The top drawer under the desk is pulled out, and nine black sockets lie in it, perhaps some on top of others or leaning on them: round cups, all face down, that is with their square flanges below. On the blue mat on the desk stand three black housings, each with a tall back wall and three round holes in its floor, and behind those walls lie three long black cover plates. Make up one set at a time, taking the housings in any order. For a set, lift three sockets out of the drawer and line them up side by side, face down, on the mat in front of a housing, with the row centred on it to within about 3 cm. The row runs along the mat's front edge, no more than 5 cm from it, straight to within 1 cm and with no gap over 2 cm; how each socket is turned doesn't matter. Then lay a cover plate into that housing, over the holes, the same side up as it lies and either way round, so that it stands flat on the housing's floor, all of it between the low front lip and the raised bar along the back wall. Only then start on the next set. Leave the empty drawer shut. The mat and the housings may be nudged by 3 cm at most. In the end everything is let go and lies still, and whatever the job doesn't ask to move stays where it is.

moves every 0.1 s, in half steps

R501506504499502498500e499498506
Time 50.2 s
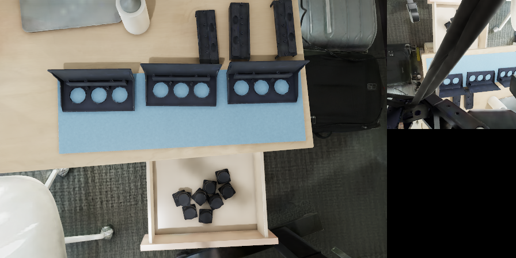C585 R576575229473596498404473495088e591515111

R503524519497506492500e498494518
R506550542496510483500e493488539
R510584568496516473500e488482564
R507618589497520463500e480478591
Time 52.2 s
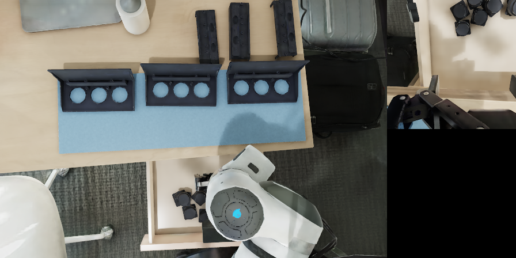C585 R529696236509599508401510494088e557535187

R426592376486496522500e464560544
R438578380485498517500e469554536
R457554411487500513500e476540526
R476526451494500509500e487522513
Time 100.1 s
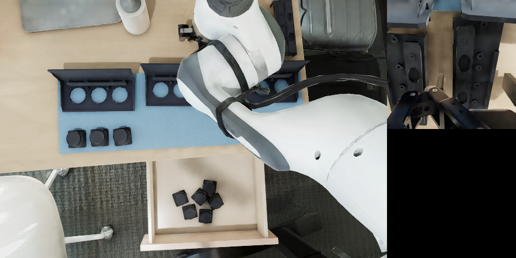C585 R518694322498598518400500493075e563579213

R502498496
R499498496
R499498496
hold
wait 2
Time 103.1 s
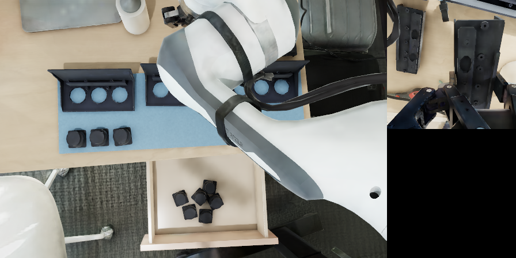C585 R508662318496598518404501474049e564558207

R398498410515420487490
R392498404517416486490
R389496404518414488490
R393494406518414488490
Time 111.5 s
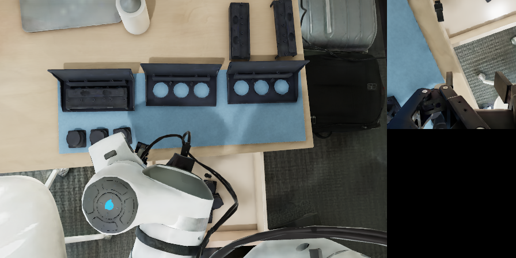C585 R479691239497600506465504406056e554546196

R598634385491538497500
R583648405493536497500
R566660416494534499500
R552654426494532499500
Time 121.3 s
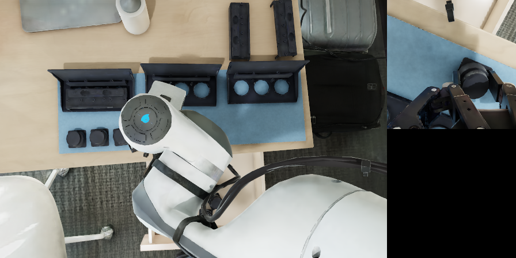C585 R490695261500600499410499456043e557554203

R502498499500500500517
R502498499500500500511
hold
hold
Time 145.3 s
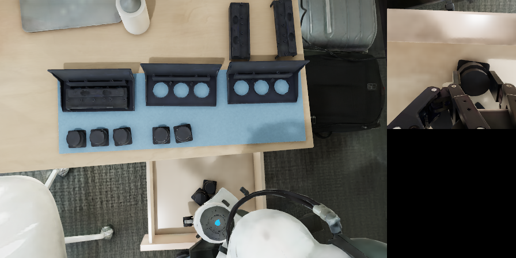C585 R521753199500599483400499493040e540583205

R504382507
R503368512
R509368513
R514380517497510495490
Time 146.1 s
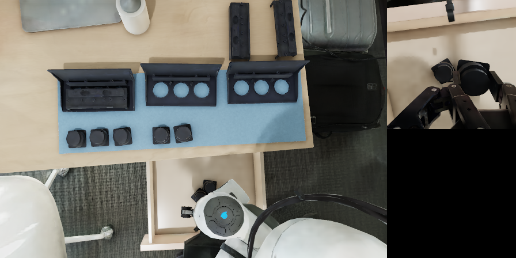C585 R519726210497599484401499513040e552558203

R510332600500578486490
R509324603500582486490
R510322600500584486490
R508340591500580486490
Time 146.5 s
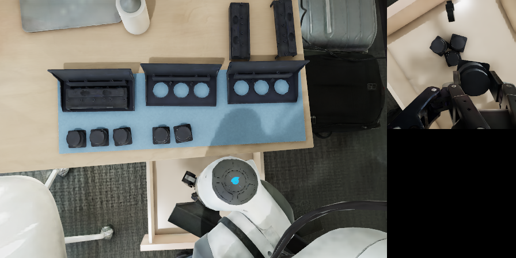C585 R518703228496599485414504550040e563542197

R508358586500576486490
R504390574498566487490
R501414565498560489490
R500438553498550494490
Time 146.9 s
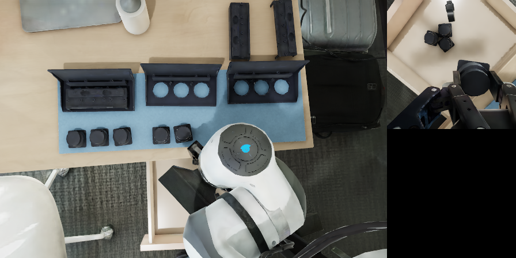C585 R518687240495599487434507575040e565534190

R502452549499542496490
R502458564501544502490
R501458584504548507490
R502468593506550508490
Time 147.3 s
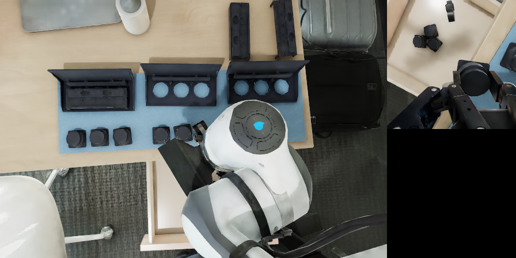C585 R517682249490599490450504587040e566533190

R501482594507550510490
R499510573506540508490
R495534557504532507490
R494556538502522503490
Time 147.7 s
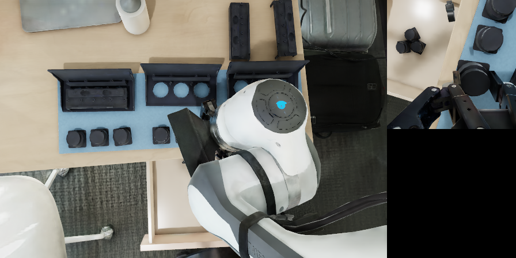C585 R517682259484599494466500594040e568536192

R494568526501516502490
R495564521500510500490
R497556517500508500490
R497540517502506499490
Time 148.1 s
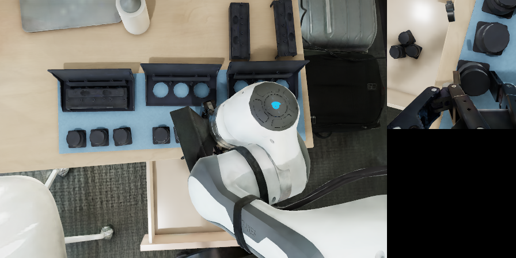C585 R517692260483598494469500595040e567542198

R497524517503506498490
R498512516503504498490
R500502514
R500498514
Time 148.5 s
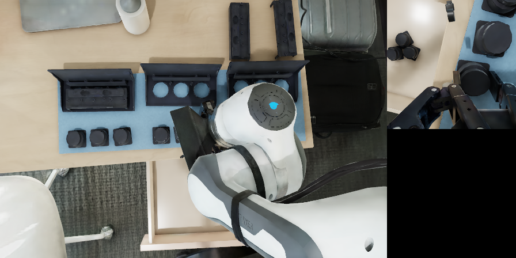C585 R516694260482598494469500595040e567544199

R501498512
R501498512
R501500509
R501500504
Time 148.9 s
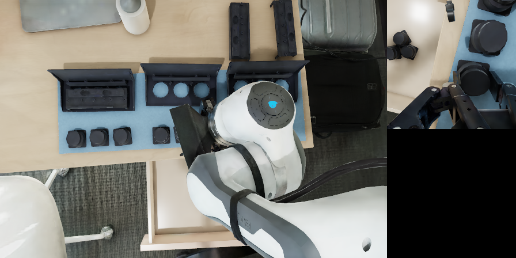C585 R516694262483598495470499595040e567544199

hold
hold
hold
hold
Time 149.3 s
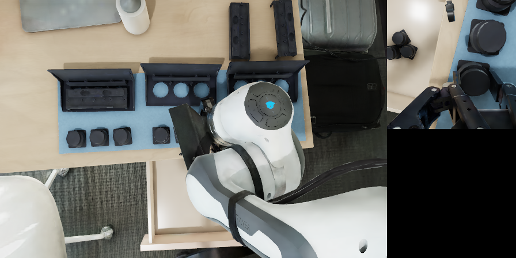C585 R516694262483599496471499596040e566544199

hold
hold
hold
R500500500500500500517
R500500500500500500517
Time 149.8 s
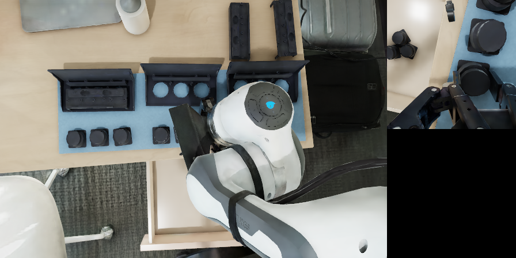C585 R516694262483599496471499596043e566544199

R500500500500500500517
R500500500500500500511
hold
hold
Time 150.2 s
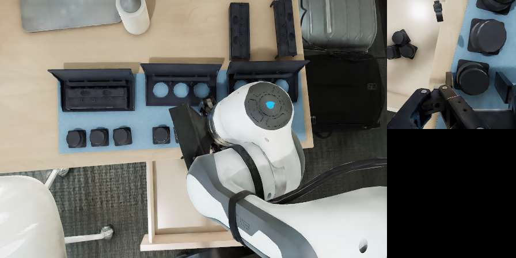C585 R516694262483599496471499596057e566544199

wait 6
R500478500
R500458500
R501432502
R503410501
R507406500499494498500
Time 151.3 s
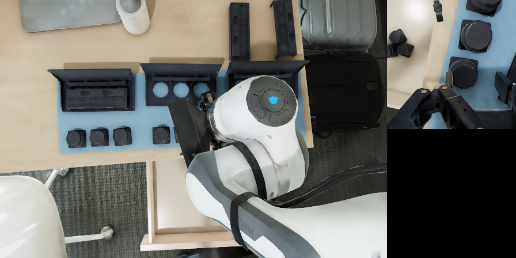C585 R516687265484599498471497596057e566541197

R512410499498486497500
R522414514501470494500
R529414531504456492500
R532424544506450491518
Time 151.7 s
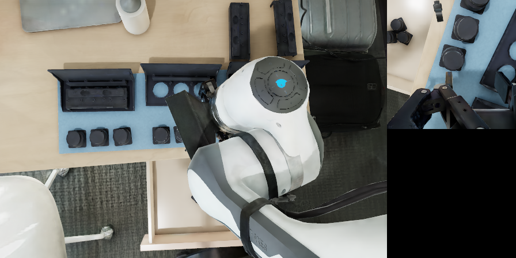C585 R518676269487599499459495591058e568535192

R532434551507448493518
R532450558507444493516
R532462565506442491505
R537472583509432489500
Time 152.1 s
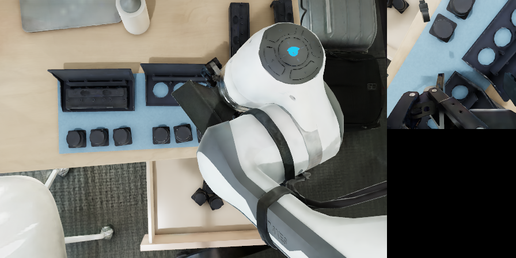C585 R524668280493600503436493577075e570535192

R538482602511424488500
R540492616511420488500
R543498623511418488500
R539500618509422489500
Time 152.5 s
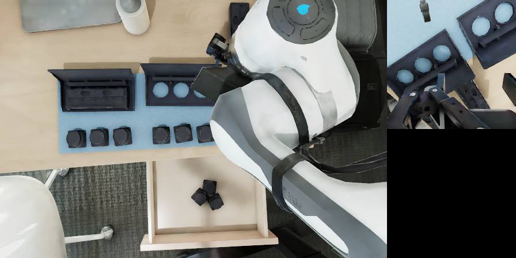C585 R531664296498599511412493547075e572539196

R535500612509426489500
R526506596508436490500
R521510580506444491500
R515518565503456493500
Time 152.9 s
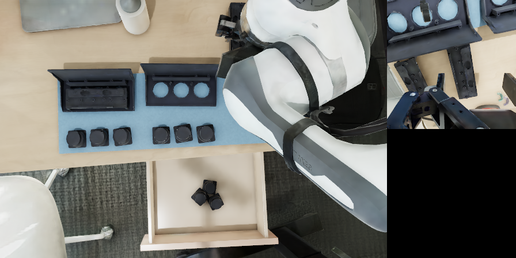C585 R536665310500599517402497519075e574546202

R512524557501464497500
R513536554499472498500
R514546556499476498500
R513546547497480499500
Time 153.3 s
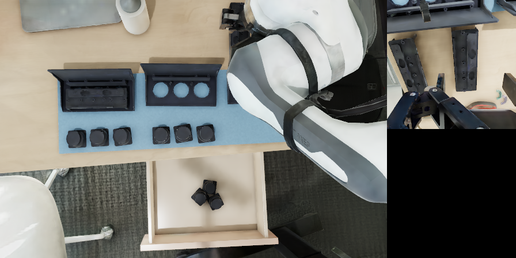C585 R539669318500598519400499507075e575553206

R509540538497484499500
R504526524497488499500
R500512514496492501500
R498502508496492501500
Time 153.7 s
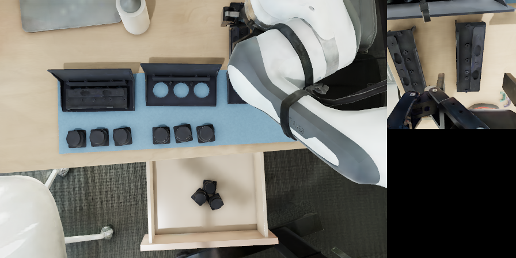C585 R540674322500598519400500504075e575558209

R498498504496494501500
R497498499496494501500
R498500497496494501500
R498502497497494502500
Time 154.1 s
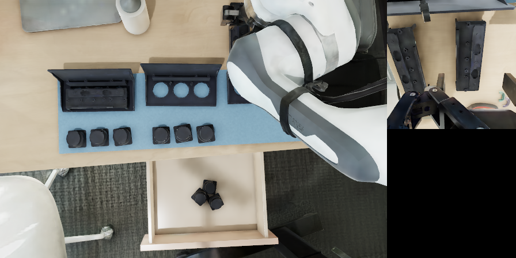C585 R539673322500598519400500502075e575559209

hold
hold
hold
hold
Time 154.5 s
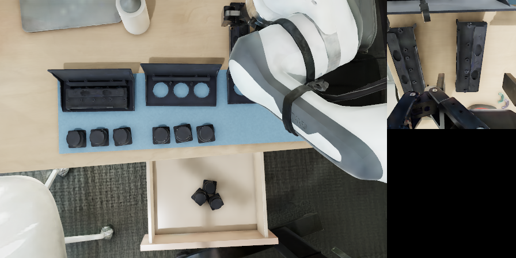C585 R540674322499598518400499500075e576559209

hold
R497498499
hold
hold
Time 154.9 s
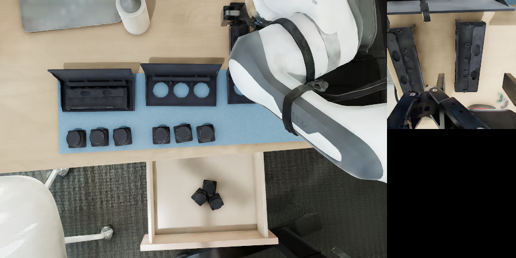C585 R539673322499598518400499500075e576559209

hold
hold
R497520507
R493542514499502498500
R493570522
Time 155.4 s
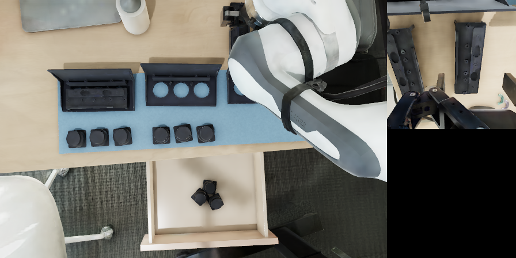C585 R539676322498599517400498501075e575561210

R492592527
R495594528
R497586528
R497566528
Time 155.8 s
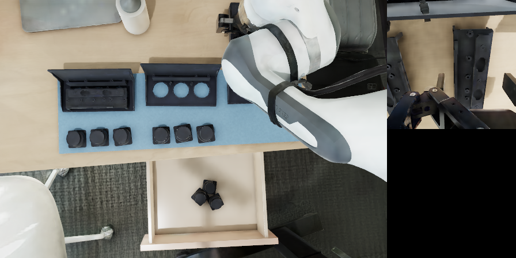C585 R538689323498599514400498502075e574571213

R497550528505500497500
R498528526508500497500
R500514522507500496500
R501504519507498496500
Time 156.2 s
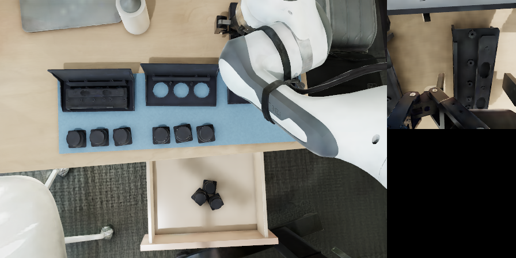C585 R538694325497599515400497502075e573577215

R501500516507498496500
R502500513507498496500
R502502511505498497500
R501504509
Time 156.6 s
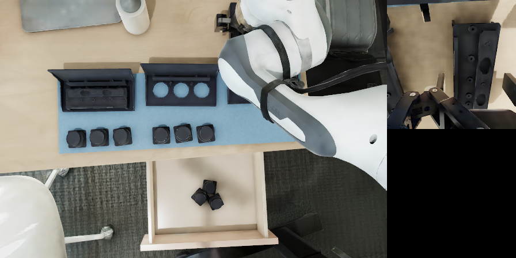C585 R538693326498599516400498502075e573577215

R502504506
R501502504
hold
hold
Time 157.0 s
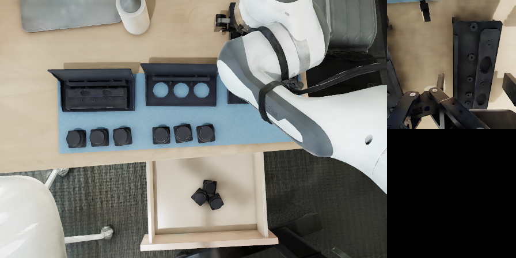C585 R538694327499599517400498501075e572577215

hold
hold
hold
R502500499500502500460
R502500499500502500460
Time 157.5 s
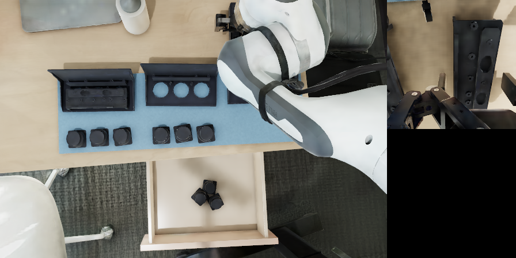C585 R538694327499598517400499501067e572577215

R502500499500502500460
R501500497500502500460
R501500497500502500460
R501500497500502500460
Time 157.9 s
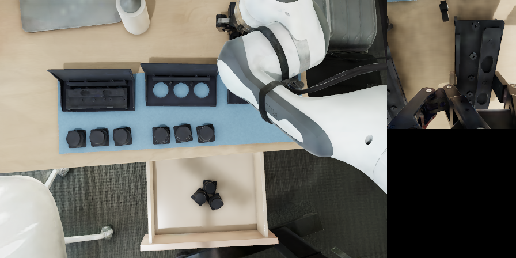C585 R538694327499598517400499501049e572577215

R501500497500502500460
R501500497500502500460
hold
hold
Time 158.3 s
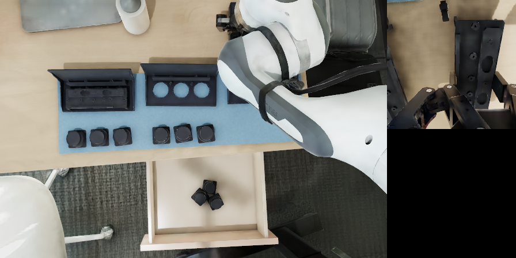C585 R538694327499598517400499502049e572577215

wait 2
R500478500
R499456503
R501412504
R501372504
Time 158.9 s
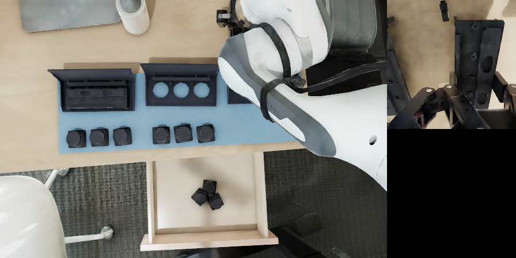C585 R538688329499598520400499502049e572575214

R499356496
R499354484493498500490
R495382467491496501490
R491410458491494501490
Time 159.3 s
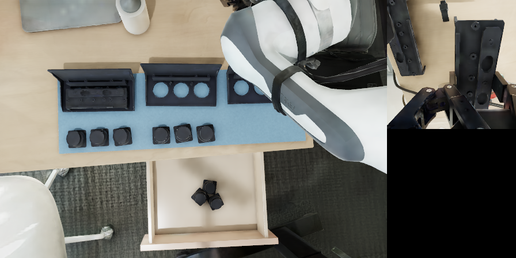C585 R538669332501598521400500502049e573565211

R482442445493478500490
R476460436495462496490
R463474417498440494490
R453480406503426491490
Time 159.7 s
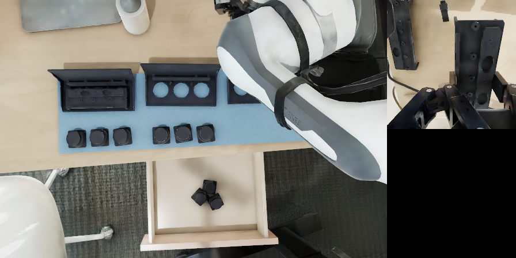C585 R533664325499598521401503484049e573557208

R447482393507416488490
R447482386508412487490
R447478383508410487490
R449476382508408487490
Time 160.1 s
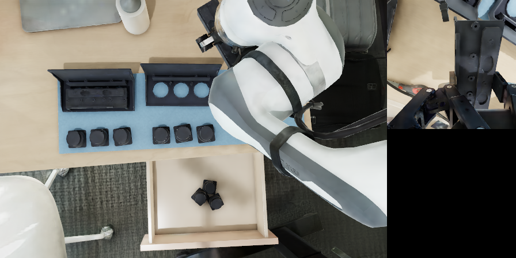C585 R522664312495597525417510446049e575549204

R451476386510408486490
R454476389512408485490
R455476395513412487490
R456476399511414488490
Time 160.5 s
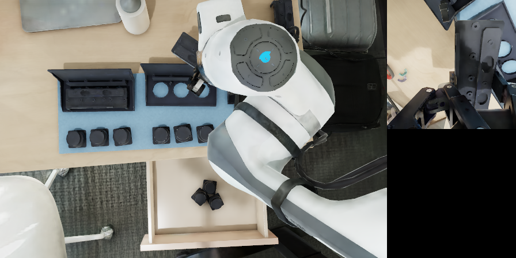C585 R513664298489596527449518416049e577542199

R463478414511424488490
R469482429509432489490
R477488445509444492490
R480494460507454493490
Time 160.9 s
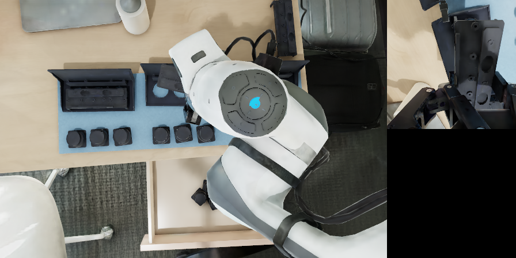C585 R507664287485595526478523405049e578539196

R479510466508460494490
R473524467508464494490
R474526476507470496490
R477526487505476497490
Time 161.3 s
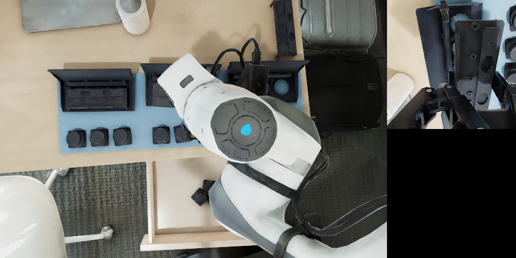C585 R503668280484595526494526404049e577539197

R483514500503484498490
R490502510504490499490
R493494514503492501490
R495490518504494499490
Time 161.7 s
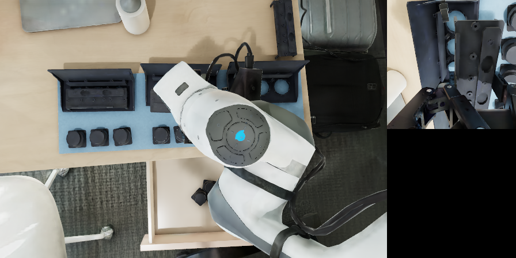C585 R502671279483595526497526403049e577540198

R495490518503494501490
R495490518503494501490
R497492517
R497494514
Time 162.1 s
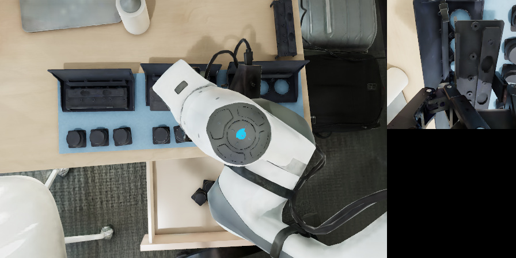C585 R502670280483595527499527404049e577540198

R498496508
R498500504
hold
R499504498
